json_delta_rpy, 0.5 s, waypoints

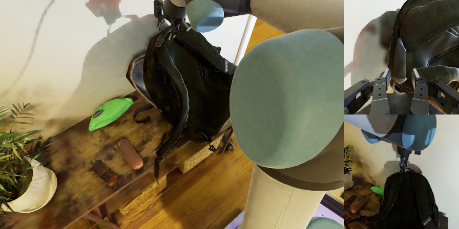R 692 -143 676, 33 6 -94, -92 -19 -34, 38. Camera 191 240 1226, 38 -31 -87, -63 -78 0

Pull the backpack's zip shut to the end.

{"arm": {"position": {"x": -16.6, "y": 12.6, "z": 37.0}, "rotation": {"roll": 0.2, "pitch": 0.1, "yaw": 0.1}}}
